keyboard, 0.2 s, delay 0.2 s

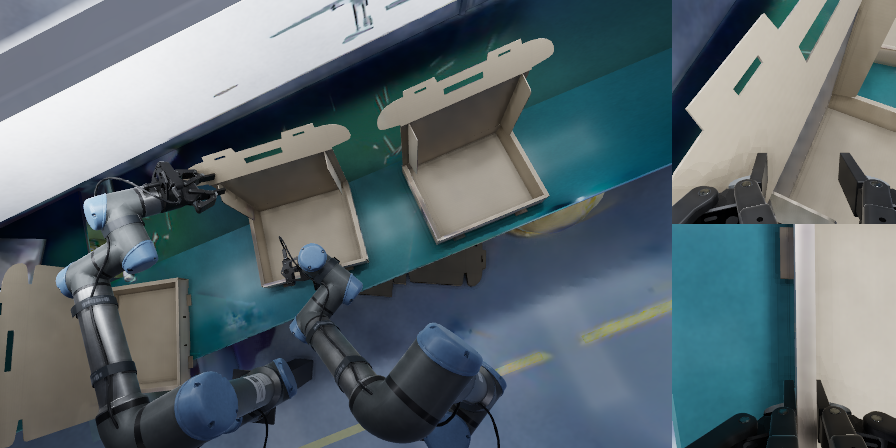R -303 1284 126, -20 98 -5, -23 0 97, 13. L -508 944 346, 56 71 43, 62 -1 -79, 50. Camera 1323, -17 96 22, 98 18 0

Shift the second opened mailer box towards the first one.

R> r16 x13 L> a1 r22 s18 x1
